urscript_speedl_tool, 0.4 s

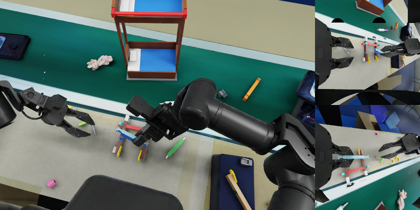R -78 787 196, -50 86 -7, 37 29 88, 14. L -271 808 244, 62 77 -16, -25 0 -97, 38. Camera 881, 0 92 39, 100 0 0

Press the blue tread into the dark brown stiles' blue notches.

speedl(in_tool([-0.028, 0.025, 0.071, -0.44, -0.50, -0.58]), a=5) # right
rq_move(255) # right
speedl(in_tool([0.001, 0.000, -0.001, 0.01, 0.00, 0.00]), a=5) # left
rq_move(165) # left
